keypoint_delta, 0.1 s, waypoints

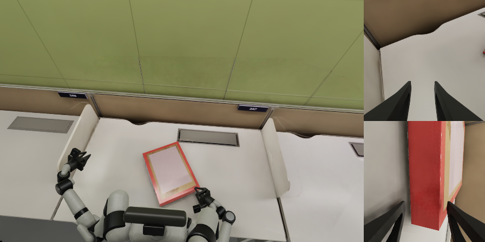R 125 1205 388, -63 42 65, -17 -90 41, 55. L -557 1028 551, 36 39 85, 88 17 -45, 30. Camera 1244, 2 78 63, 100 -2 0

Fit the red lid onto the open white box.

R500498501500503498500495502 L501500500504501498496498502
